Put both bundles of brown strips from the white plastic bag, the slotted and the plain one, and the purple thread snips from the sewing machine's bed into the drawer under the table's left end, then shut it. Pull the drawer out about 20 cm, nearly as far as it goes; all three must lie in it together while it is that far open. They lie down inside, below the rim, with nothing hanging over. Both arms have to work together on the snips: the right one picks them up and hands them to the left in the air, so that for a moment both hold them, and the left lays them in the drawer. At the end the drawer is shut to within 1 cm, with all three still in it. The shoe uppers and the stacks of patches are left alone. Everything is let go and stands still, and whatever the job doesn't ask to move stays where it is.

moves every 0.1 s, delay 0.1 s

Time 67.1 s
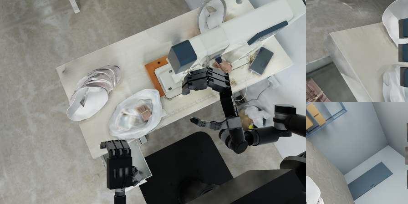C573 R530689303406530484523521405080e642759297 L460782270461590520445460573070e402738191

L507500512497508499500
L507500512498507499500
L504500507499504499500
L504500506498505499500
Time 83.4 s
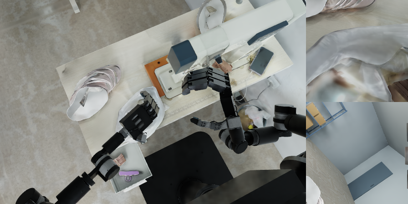C573 R530689303406530484523521405080e642759297 L478790317455584529521479595114e401732215

L500508500
L500506500
L503504502501500500490
L507502503501500500490
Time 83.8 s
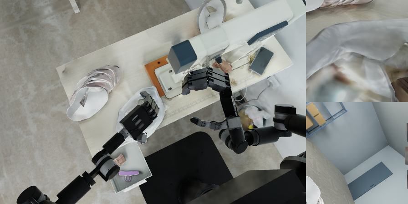C573 R530689303406530484523521405080e642759297 L479792318455584530521477595103e402733217

L509501504501500499491
L510500504501500499489
L509500504502500499490
L508501504502500499489
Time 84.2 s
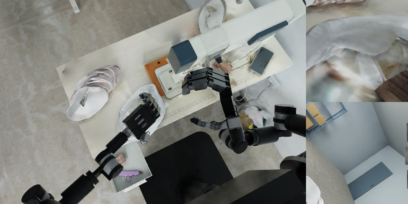C573 R530689303406530484523521405080e642759297 L483793319456584532520475595080e405735218

L507501505501500499491
L507502505501500499489
L507502505502500499491
L507502506502500499489
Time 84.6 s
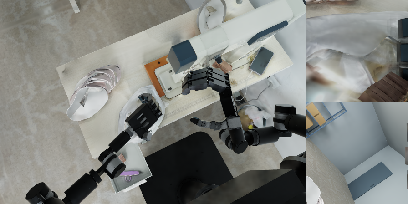C573 R530689303406530484523521405080e642759297 L486794321457584533520473594057e407736219

L504501504501500499490
L502500501500500500488
hold
hold
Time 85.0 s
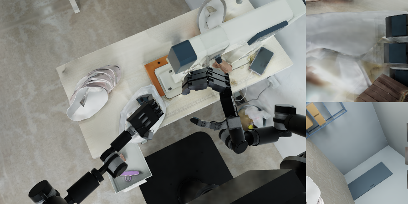C573 R530689303406530484523521405080e642759297 L487794322457584534520472594045e408736220

hold
hold
L500500500500500500489
L500500500500500500489
hold
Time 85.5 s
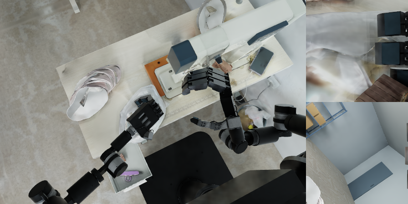C573 R530689303406530484523521405080e642759297 L487794322457584534520472594034e408736220

hold
hold
hold
L500497500
L500495500
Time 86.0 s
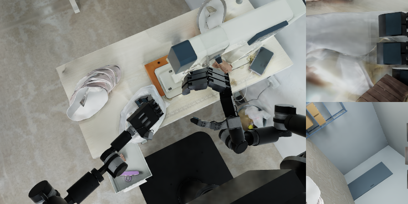C573 R530689303406530484523521405080e642759297 L487794322457584534520473594033e408736220

L500487500
L500480500
L500474500502502497500
L500470500503505494500
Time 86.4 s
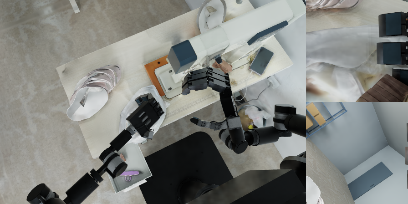C573 R530689303406530484523521405080e642759297 L487786322459584535521471593033e405733220

L495464490504508491500e465454516
L492461480506510489500
L489464473507510488500
L488469468507511489500
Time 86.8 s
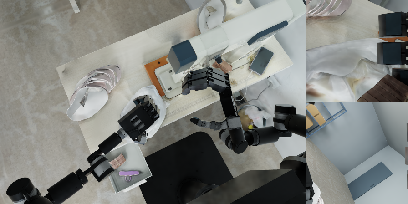C573 R530689303406530484523521405080e642759297 L485770313480587545528460588033e393718221

L488472465506511490500
L488472465506510489500
L493485480504506494500
L498497496
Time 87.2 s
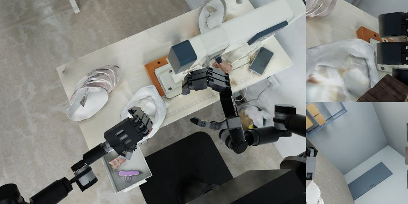C573 R530689303406530484523521405080e642759297 L481761300498585553533451580033e386710217

hold
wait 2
L502501497499500499500e500501500
L509503490498501496500e502502502
L516505480497501493500e504503506
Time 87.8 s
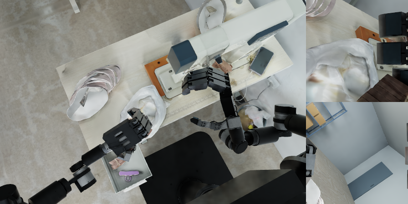C573 R530689303406530484523521405080e642759297 L482761299500585552532450581033e386710217

L520508472496501490500e505504508
L520510467495500489500e507505511
L516514465493498489500e508505513
L509518465492495491500e509506515
